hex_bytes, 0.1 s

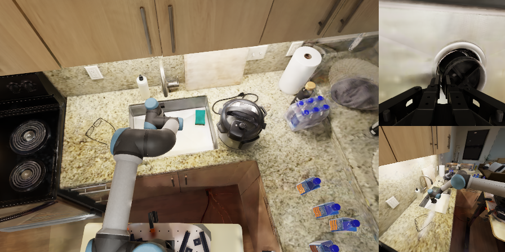R -168 1464 748, 18 98 2, 97 -18 16, 8. Camera 1501, 0 89 45, 100 0 0

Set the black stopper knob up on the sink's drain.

8008008007FF809808BB5
